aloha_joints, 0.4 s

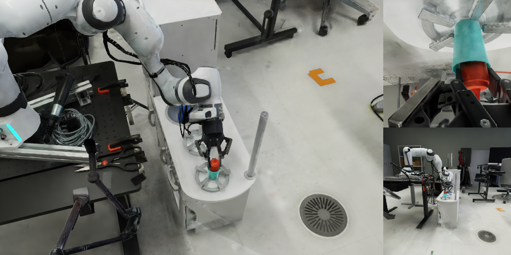R joints 30 88 -37 -77 -3 140 121, 617 -143 95, -8 -70 -71, 99 -12 1, 34. Camera 358 -840 1202, 15 62 -77, 97 -23 1
[0.529, 1.531, -0.651, -1.348, -0.061, 2.444, 2.105, 0.39]

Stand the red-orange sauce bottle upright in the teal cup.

[0.531, 1.521, -0.646, -1.359, -0.064, 2.443, 2.105, 0.00]
